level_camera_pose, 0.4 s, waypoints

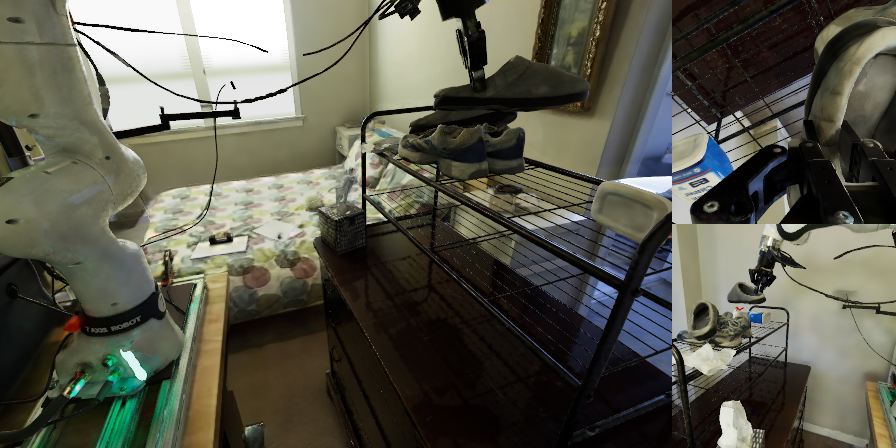R 250 51 633, 32 95 2, 18 -9 98, 22. Camera 561, -3 45 89, 100 6 0
R562513408532595502518491598022

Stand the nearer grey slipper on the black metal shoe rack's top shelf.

R573516388530593522484482597000
